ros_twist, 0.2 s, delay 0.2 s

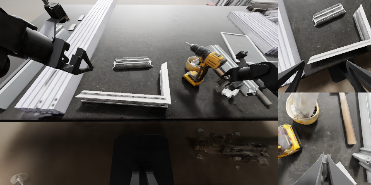R 545 -470 82, 49 7 -87, 10 -99 -2, 9. L 446 225 276, 44 -18 -88, -38 -93 0, 99. Base. Camera 218 23 481, 50 0 -87, -1 -100 0

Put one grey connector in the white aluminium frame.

right_twist: {linear: {x: -0.217, y: 0.018, z: 0.074}, angular: {x: -0.24, y: 0.12, z: 0.62}}
right_gripper: {position: 0.000}
left_twist: {linear: {x: 0.000, y: 0.000, z: 0.000}, angular: {x: 0.00, y: 0.00, z: 0.00}}
left_gripper: {position: 0.099}
cmd_vel: {linear: {x: 0.000, y: 0.000}, angular: {z: -0.01}}
